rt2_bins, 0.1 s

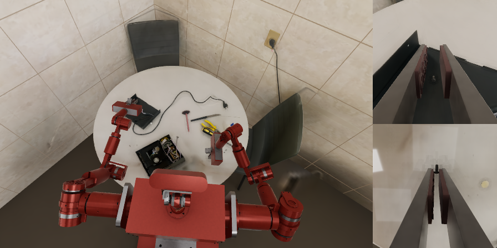R 371 -155 36, 3 13 -99, 100 4 4, 5. L 718 360 69, 85 -11 -52, -13 -99 0, 13. Camera -119 -17 1225, 51 2 -86, 7 -100 3

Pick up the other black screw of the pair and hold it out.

0 145 139 137 148 119 135 255 128 128 128 128 128 128 225
